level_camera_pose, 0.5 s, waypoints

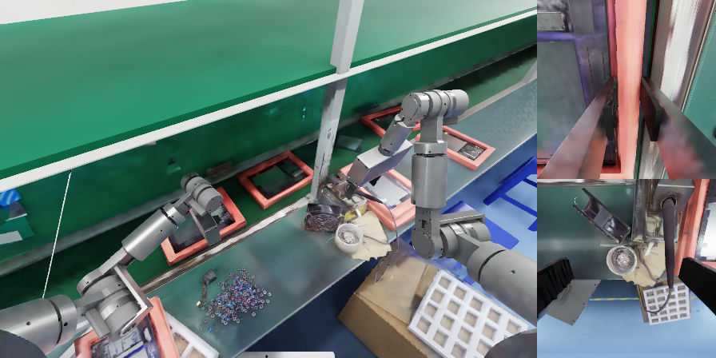R 284 576 516, -8 99 12, 84 0 54, 96. L -212 819 489, 0 100 0, 55 0 -83, 18. Base. Camera 842, 0 72 69, 100 -1 0
R571644379492599512584500554096 L447705372500600500555500417018 B500500500

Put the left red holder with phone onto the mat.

L447700372500600500555500417000
